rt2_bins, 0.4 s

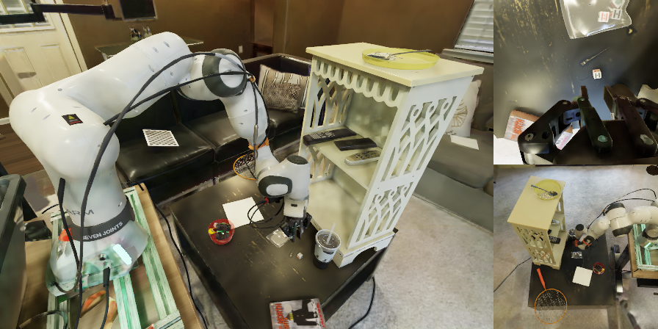R 553 -80 120, -1 -15 -99, 100 -6 0, 25. Camera 82 -498 900, 42 70 -58, 85 -52 -1

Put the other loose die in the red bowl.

0 132 121 114 127 128 128 178
